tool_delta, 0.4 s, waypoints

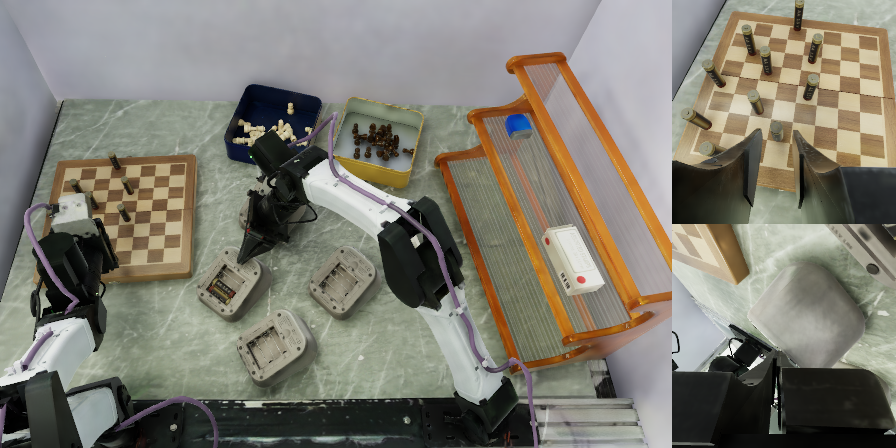R -129 887 460, -58 79 -19, 82 57 -9, 0. L -396 870 479, -23 33 91, 97 0 25, 29. Camera 968, 4 86 51, 100 -5 0

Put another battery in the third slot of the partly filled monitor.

R506528509495501501500 L485499516501497500501
